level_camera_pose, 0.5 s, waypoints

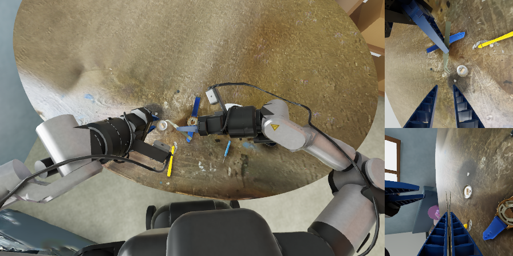R -35 683 141, -92 38 1, 37 88 29, 5. L -113 636 149, 41 83 38, -42 54 -73, 25. Camera 759, 0 98 21, 100 0 0
R491671285408538501537588529005 L472659287541583538458554427025

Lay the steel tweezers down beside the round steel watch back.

R491671285408538501537588529004 L442651282545577545488555417026
